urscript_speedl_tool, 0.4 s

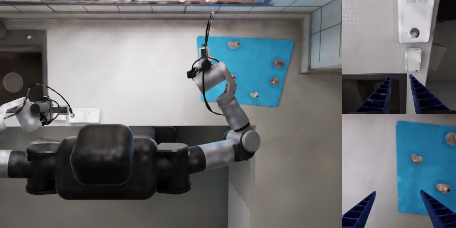R 165 1299 98, -2 98 22, 100 0 9, 89. L -527 1331 -77, 0 100 0, 1 0 -100, 36. Camera 1417, 2 100 -7, 100 -2 0

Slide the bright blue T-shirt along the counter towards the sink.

speedl(in_tool([-0.020, -0.001, 0.110, -0.01, -0.02, 0.00]), a=5) # right
rq_move(165) # right
speedl(in_tool([0.000, 0.000, 0.000, 0.00, 0.00, 0.00]), a=5) # left
rq_move(167) # left
